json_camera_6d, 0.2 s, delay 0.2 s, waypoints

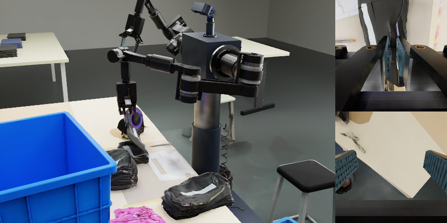R -235 -366 2301, -28 93 25, -85 -36 38, 84. L -198 54 1916, 0 94 34, -97 9 -24, 9. Camera 872, 0 -94 -34
{"right": {"position": [-0.235, -0.366, 2.301], "rotation": [-0.440, 0.110, -0.891, -0.852, -0.363, 0.376], "gripper": 0.084}, "left": {"position": [-0.198, 0.054, 1.916], "rotation": [0.260, 0.325, -0.909, -0.966, 0.088, -0.244], "gripper": 0.009}}

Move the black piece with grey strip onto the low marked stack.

{"right": {"position": [-0.235, -0.366, 2.301], "rotation": [-0.440, 0.113, -0.891, -0.853, -0.363, 0.375], "gripper": 0.084}, "left": {"position": [-0.200, 0.071, 1.929], "rotation": [0.270, 0.339, -0.901, -0.963, 0.095, -0.253], "gripper": 0.000}}
